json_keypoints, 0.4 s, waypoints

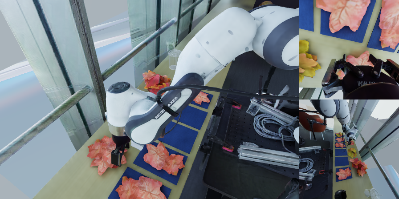R 630 363 6, -2 14 -99, -26 96 14, 90. Camera 345 637 682, 37 -64 -68, -87 -50 0
{"arm": {"points": [631.6, 346.6, 124.4, 643.7, 310.7, -2.0, 615.4, 415.7, 13.2]}}

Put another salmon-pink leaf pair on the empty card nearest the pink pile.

{"arm": {"points": [630.7, 346.4, 125.6, 638.8, 327.0, 1.6, 619.1, 398.5, 11.7]}}
